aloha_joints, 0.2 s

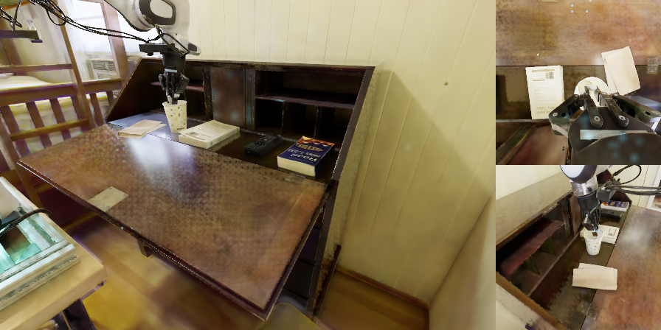R joints 46 32 -51 -104 25 109 -15, 571 25 121, -25 -1 -97, -2 100 0, 19. Camera -11 -696 307, 74 49 -46, 55 -83 0
[0.809, 0.562, -0.885, -1.811, 0.428, 1.906, -0.257, 0.22]

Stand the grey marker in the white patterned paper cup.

[0.812, 0.552, -0.884, -1.816, 0.426, 1.904, -0.253, 0.01]
